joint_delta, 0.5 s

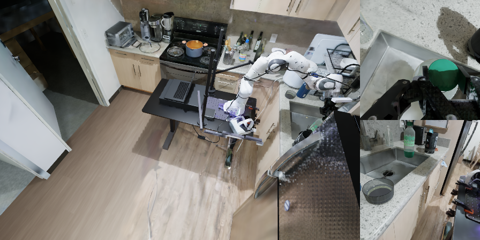R joints 2 12 -9 -106 -38 127 -98, 657 -177 227, 19 -53 -82, -93 -37 2, 42. Camera -202 -1420 1326, -19 61 -77, 95 30 0

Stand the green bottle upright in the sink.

R550544516416425565683460
